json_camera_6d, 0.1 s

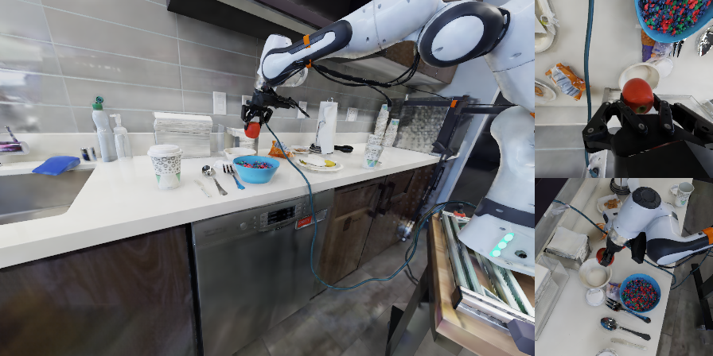R -67 -221 819, -32 73 60, -82 11 -56, 63. Camera 259, 8 -93 -36
{"arm": {"position": [-0.067, -0.221, 0.819], "rotation": [0.477, 0.672, -0.567, -0.820, 0.107, -0.563], "gripper": 0.063}}

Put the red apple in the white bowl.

{"arm": {"position": [-0.116, -0.179, 0.849], "rotation": [0.370, 0.756, -0.540, -0.883, 0.105, -0.458], "gripper": 0.050}}
